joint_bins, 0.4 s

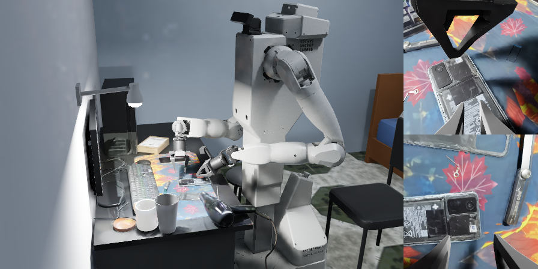R joints -6 0 26 101 80 -45 97, 472 48 68, 8 27 -96, 96 -27 0, 45. L joints -27 21 -17 -120 -3 32 16, 387 79 51, 67 -47 -58, -60 -79 -6, 16. Camera 950 1706 879, -31 -89 -34, -94 33 0

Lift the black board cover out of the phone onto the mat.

122 129 133 118 129 132 133 129 128 128 128 128 128 128 128 47
